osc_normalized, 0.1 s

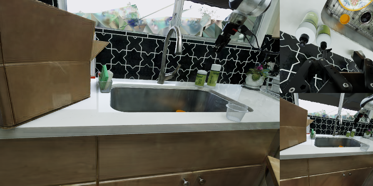R 532 509 512, 8 31 -95, -96 29 2, 62. Camera -517 424 489, 81 49 -32, 54 -83 10

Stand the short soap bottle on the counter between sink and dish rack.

[0.041, 0.011, -0.002, 0.003, -0.005, 0.001, -0.40]
